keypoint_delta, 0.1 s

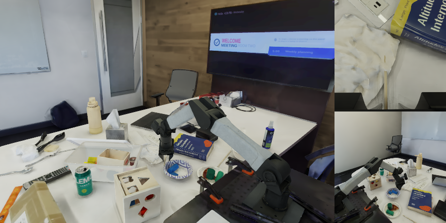R 12 611 903, 6 88 47, 100 -2 -8, 27. Camera 642, 1 34 94, 100 -3 0

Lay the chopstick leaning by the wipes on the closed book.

R498506511501498502492499504
